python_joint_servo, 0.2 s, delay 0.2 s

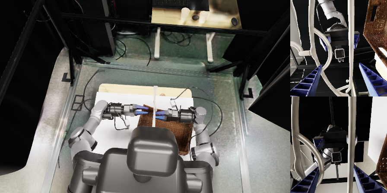R joints -35 -27 14 -49 -123 89 -109, 365 -46 280, 5 100 -1, -3 -1 -100, 65. L joints -38 31 -34 -51 -37 -75 116, 388 0 282, -1 -100 0, 0 0 -100, 79. Camera -17 3 1400, 41 1 -91, 7 -100 2
right.servo_j([-0.607, -0.473, 0.244, -0.848, -2.147, 1.552, -1.895])
right.gripper.move(0.065)
left.servo_j([-0.656, 0.533, -0.594, -0.882, -0.638, -1.300, 2.032])
left.gripper.move(0.079)

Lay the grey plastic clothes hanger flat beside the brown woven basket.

right.gripper.move(0.025)
left.servo_j([-0.651, 0.502, -0.603, -0.924, -0.654, -1.233, 2.010])
left.gripper.move(0.081)
